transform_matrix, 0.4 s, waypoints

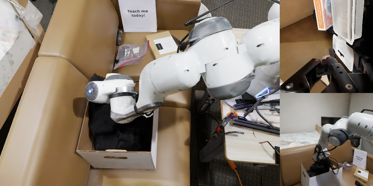R 554 0 175, -35 -39 -85, 66 54 -52, 36. Camera 478 507 1198, 2 -46 -89, -100 -5 0
matrix: -0.660 0.664 -0.351 0.554 0.748 0.537 -0.389 0.000 -0.070 -0.519 -0.852 0.175; gripper: 0.036

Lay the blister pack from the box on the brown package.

matrix: -0.665 0.661 -0.348 0.549 0.746 0.557 -0.366 -0.012 -0.049 -0.503 -0.863 0.172; gripper: 0.000
